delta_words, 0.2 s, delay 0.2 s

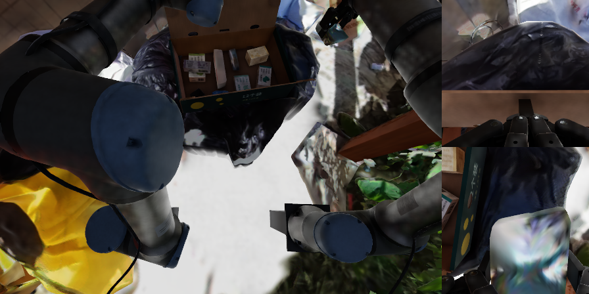R 367 562 573, -9 100 0, 90 8 43, 72. L -55 515 664, -16 85 50, 98 6 21, 0. Camera 1202, -2 96 27, 100 2 0

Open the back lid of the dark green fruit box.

R right 0 close 40 L left 57 down 127 near 65 tipnear 17 cw 8 open 1
